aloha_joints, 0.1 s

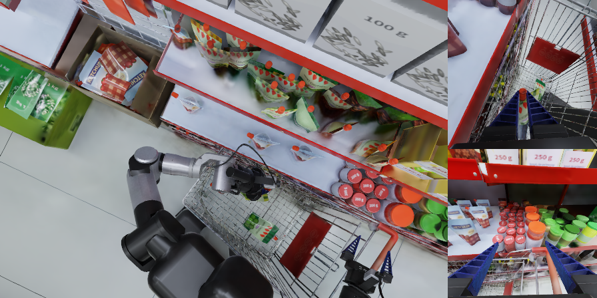R joints 4 -37 -30 -138 -59 57 -96, 437 -313 248, 93 26 -27, 28 -96 3, 103. L joints -25 48 -38 -119 53 54 88, 341 37 5, 30 -62 -73, -81 -57 15, 17. Camera 259 197 1534, 5 5 -100, 70 -71 0
[-0.433, 0.837, -0.659, -2.076, 0.928, 0.944, 1.543, 0.16, 0.070, -0.639, -0.518, -2.404, -1.027, 0.998, -1.671, 1.00]

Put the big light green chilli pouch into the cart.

[-0.452, 0.672, -0.769, -1.917, 0.770, 0.939, 1.578, 0.00, 0.070, -0.639, -0.518, -2.404, -1.027, 0.998, -1.671, 1.00]
